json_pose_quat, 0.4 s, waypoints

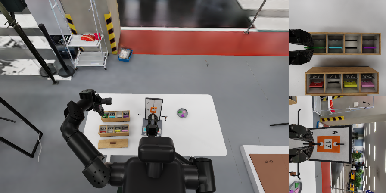R 455 -5 245, 98 -4 -17, -4 -100 0, 9. L 514 410 117, 1 -11 -99, -100 -8 -1, 5. Camera -123 37 1324, 57 2 -82, 4 -100 0
{"right": {"position": [0.455, -0.005, 0.245], "rotation": [0.014, 0.765, -0.018, 0.644], "gripper": 0.009}, "left": {"position": [0.514, 0.410, 0.117], "rotation": [0.034, 0.733, -0.678, 0.041], "gripper": 0.005}}

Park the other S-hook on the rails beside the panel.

{"right": {"position": [0.449, -0.005, 0.251], "rotation": [0.015, 0.764, -0.016, 0.645], "gripper": 0.000}, "left": {"position": [0.514, 0.414, 0.111], "rotation": [0.037, 0.736, -0.674, 0.039], "gripper": 0.000}}
